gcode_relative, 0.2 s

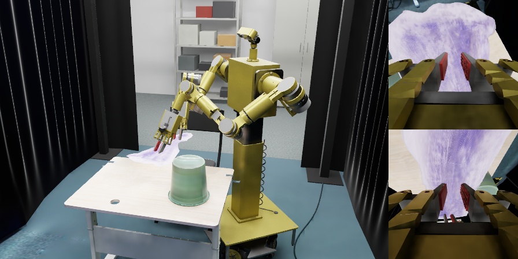R 467 37 263, 28 45 -85, -77 63 8, 26. L 606 172 264, 48 16 -86, 50 -86 12, 25. Camera 978 1745 959, -32 -88 -34, -94 34 0

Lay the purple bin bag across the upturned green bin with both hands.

T1 G91 G1 X-2.7 Y4.1 Z3.9 A0.1 B-0.2 C1.9 S0.0
T2 G91 G1 X-7.8 Y9.6 Z3.4 A-0.4 B0.1 C1.9 S0.0
